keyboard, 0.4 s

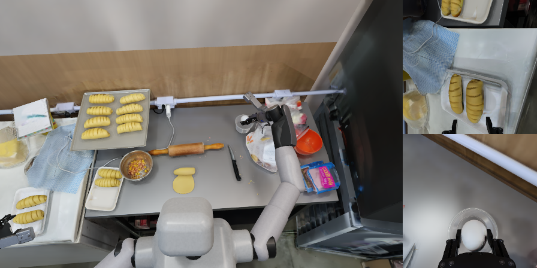R 249 1058 770, -35 82 45, 79 0 61, 48. L -757 993 201, -15 78 60, 20 62 -76, 55. Camera 1144, 0 84 54, 100 0 0

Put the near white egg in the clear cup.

R> a3 f27 w5 k4 l3 x4 L> x1
